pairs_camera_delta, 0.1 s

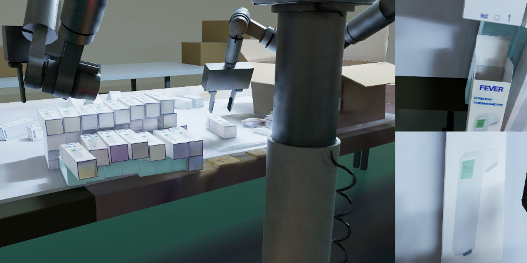R 82 -86 1460, -15 78 60, 93 -9 35, 66. L -393 -92 1038, -2 97 24, 82 -12 57, 94. Camera 370, 0 -97 -24

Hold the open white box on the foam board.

R: position x=+2 y=+4 z=+1 rotation rx=+0.0 ry=+0.4 rz=+0.2 grip=-5 | L: position x=+0 y=+0 z=+0 rotation rx=-0.1 ry=+0.0 rz=+0.0 grip=-30
